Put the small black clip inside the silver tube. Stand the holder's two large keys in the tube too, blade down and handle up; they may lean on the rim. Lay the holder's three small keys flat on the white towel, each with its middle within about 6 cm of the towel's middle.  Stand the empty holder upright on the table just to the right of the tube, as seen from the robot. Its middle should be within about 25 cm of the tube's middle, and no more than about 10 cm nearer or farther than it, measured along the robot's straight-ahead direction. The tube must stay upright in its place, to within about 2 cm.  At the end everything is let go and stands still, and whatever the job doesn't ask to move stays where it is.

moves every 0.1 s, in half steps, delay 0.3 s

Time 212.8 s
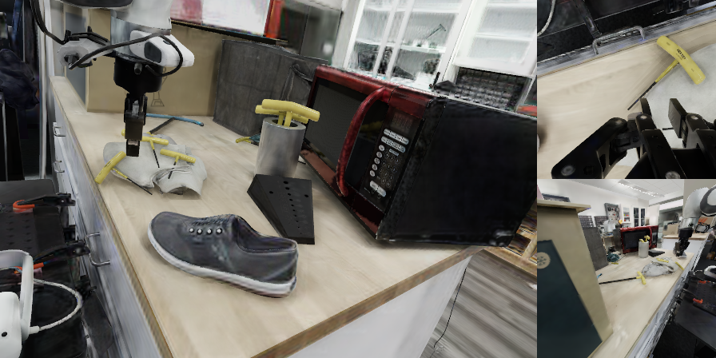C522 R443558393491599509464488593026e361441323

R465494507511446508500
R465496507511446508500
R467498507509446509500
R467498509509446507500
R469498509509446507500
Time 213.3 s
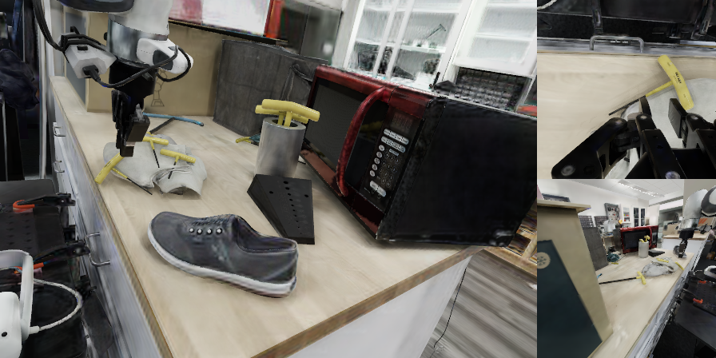C522 R438559394485598510436482574026e364444318

R471496506509448507500
R477494505507460507500
R479494505507462507500
R478494503507460507500
R482492503505466507500
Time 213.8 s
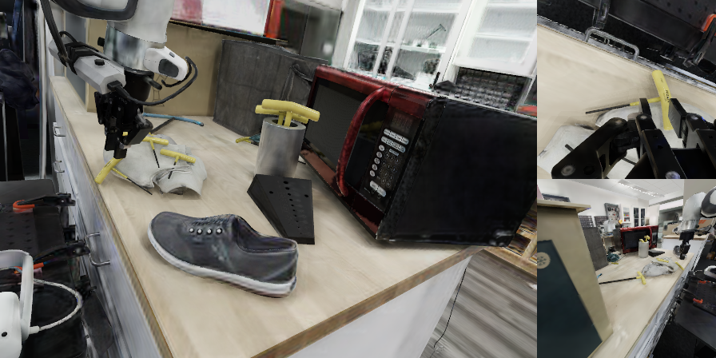C522 R434561395479597509416477549026e367446314

R488490504503478506500
R494486503501488504500
R498486500501494504500e513516478
R500484500e511516478
R500484500
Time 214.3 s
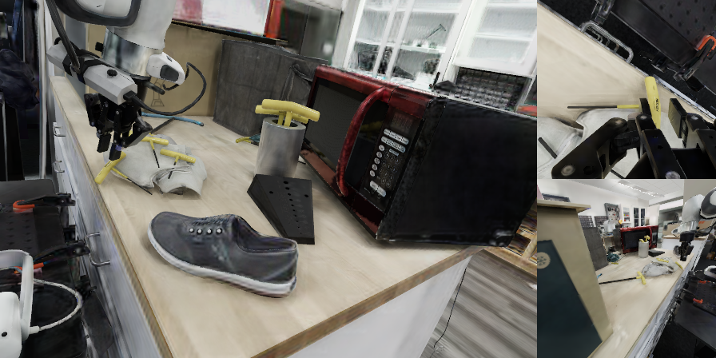C522 R431562395475597509409474531026e370447312

R500486502
R500490502
R500496502
hold
hold
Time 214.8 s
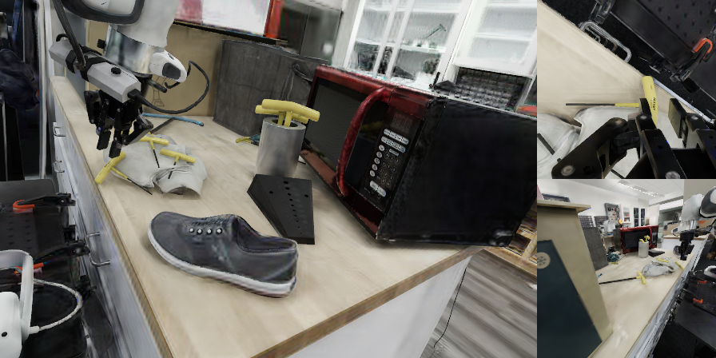C522 R431560395473596508408472528026e371448310

hold
hold
R494522501
R488542504498502498500
R486542504
R485552506
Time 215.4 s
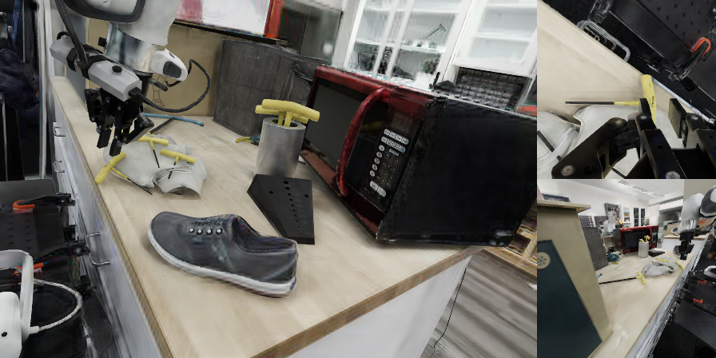C522 R431560395473596508408472528026e372449310

R487554508
R491550507
R493546507
R495542507
R497538505
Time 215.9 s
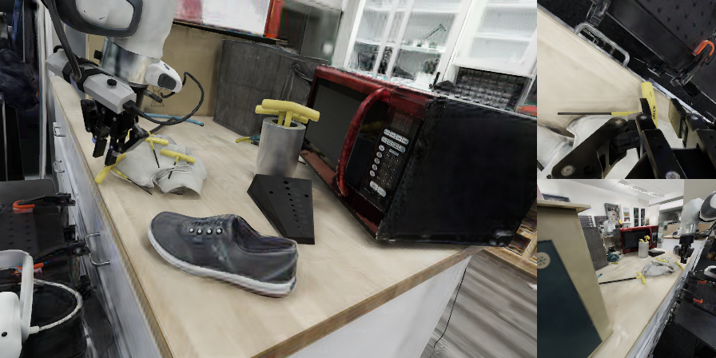C522 R428566395473596508408472529026e374448311

R499530504e512490514
R498528502e512492512
R497526505
R495528507
R495528507
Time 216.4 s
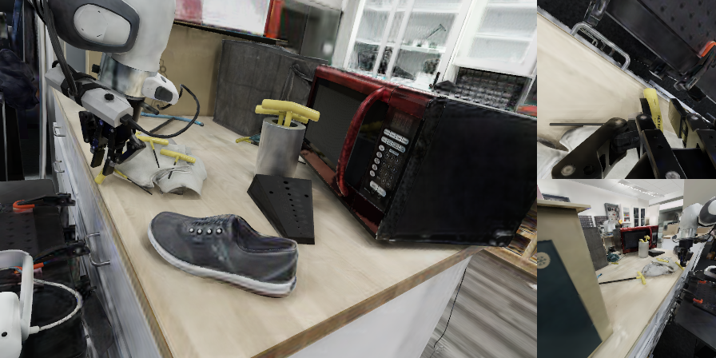C522 R427571396473596507408472529026e377446314

R497524505
R499520504
R500516502
R500512502
R500512502
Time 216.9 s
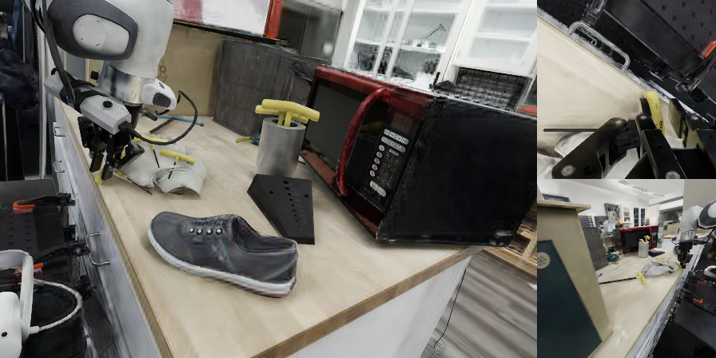C522 R426574396473596507408472529026e379446315

R501512504
R500510502
R500508498
R502504498
hold
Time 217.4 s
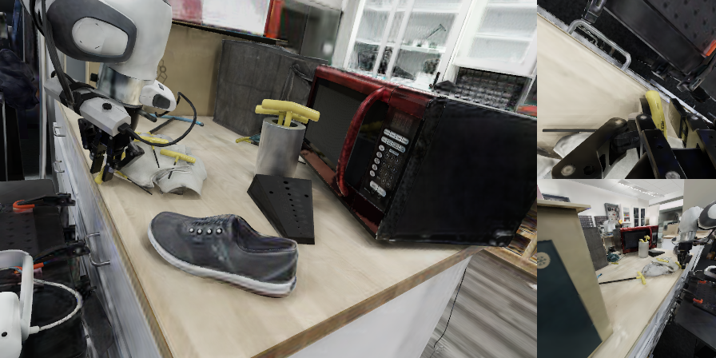C522 R426575397473596508408472529026e379445316

hold
hold
R500498498500500498474
R500498498500500498474
R500498500500500498476
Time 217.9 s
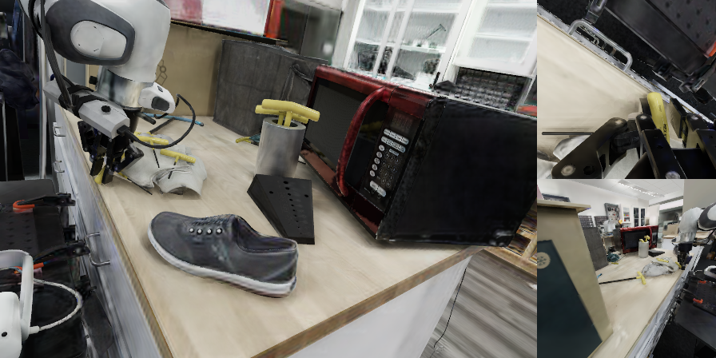C522 R426576397474596507408473529026e380444317

R500498500502500500486
R498498502502500500486
R498496502500500500486
R498496502
R498498502
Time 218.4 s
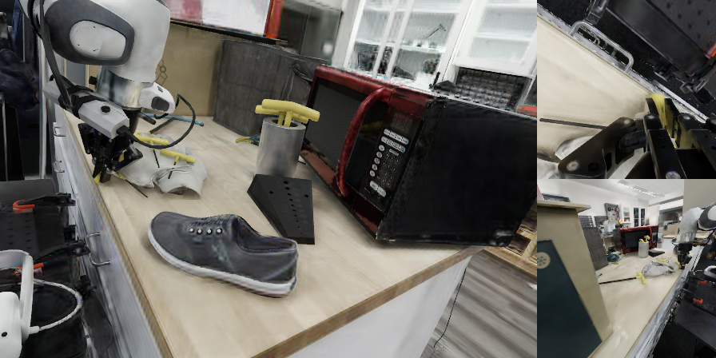C522 R427576396474596507408473530014e379444317

hold
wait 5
R498484498
R497472494
R495458493496500503490
R495446493491500505490
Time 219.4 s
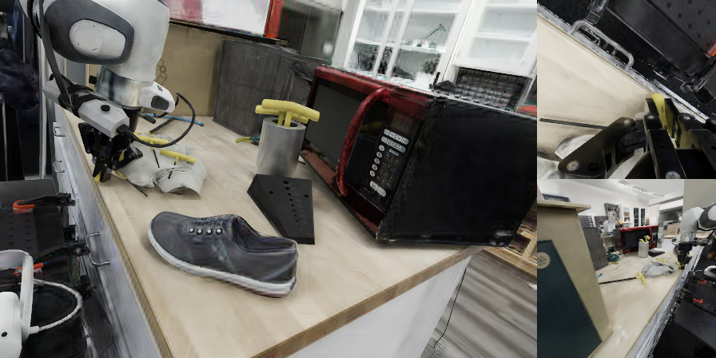C522 R427576397475597507408474529014e379444317

R497434496475500512490
R503424504464500515490
R510430515452498519490
R514440526446498520490
R519460536440496521490
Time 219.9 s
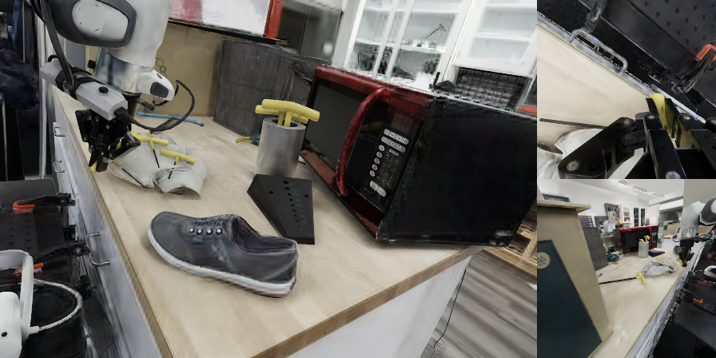C522 R425569395473596502409473532014e376446315

R526476541436496521490
R527490532449496514490
R533500530451496511490
R532502526457496510490
R528500526463496511490
